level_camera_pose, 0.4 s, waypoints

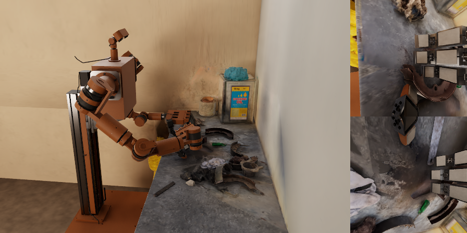R 72 847 1684, 29 95 -15, -65 8 -75, 73, tips -132 -44 138, -177 -127 123, -152 -157 130, -126 -181 117. L 50 848 1927, -4 99 11, 81 -4 58, 26, tips -133 62 127, -139 110 124, -95 117 120, -72 142 110. Camera 871, 0 34 94, 100 0 0
R518712671529595485435508425073t500500500i500500500m500500500r500500500 L512712732496599511581496558026t500500500i500500500m500500500r500500500

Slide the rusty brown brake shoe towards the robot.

R516712670529595487438508422072r499499500 L512712732496599511581496558024r499501500
